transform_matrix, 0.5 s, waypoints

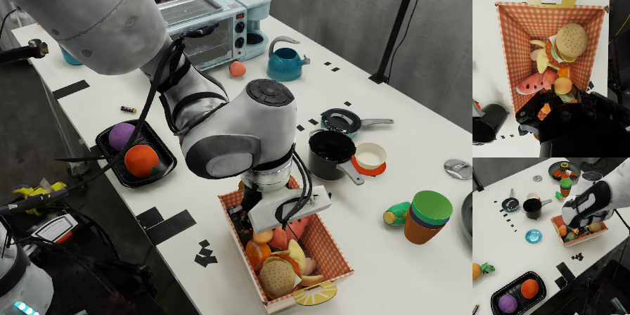R 417 -248 91, 0 0 -100, -92 39 0, 46. Camera 56 -538 770, 50 49 -71, 70 -71 0
matrix: -0.386 -0.923 0.002 0.417 -0.923 0.386 -0.001 -0.248 0.001 -0.002 -1.000 0.091; gripper: 0.046

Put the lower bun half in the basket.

matrix: -0.387 -0.922 0.000 0.417 -0.922 0.387 -0.004 -0.246 0.004 -0.002 -1.000 0.093; gripper: 0.010
